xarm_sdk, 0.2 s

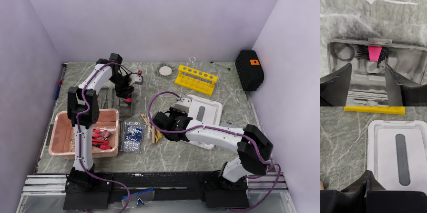R 283 -109 166, 87 -33 -36, -34 -94 2, 0. L 459 163 77, 8 -47 -88, -99 -10 -4, 53. Camera -166 9 965, 52 -3 -86, -2 -100 2
right.set_servo_cartesian([282.9, -109.5, 166.1, 177.3, -68.9, -17.6])
right.set_gripper_position(0)
left.set_servo_cartesian([459.4, 163.4, 77.0, -177.7, -28.3, -85.1])
left.set_gripper_position(500)

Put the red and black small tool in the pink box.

right.set_servo_cartesian([282.9, -109.5, 166.0, 177.3, -68.9, -17.6])
left.set_servo_cartesian([458.3, 153.7, 66.9, -177.6, -28.6, -86.2])
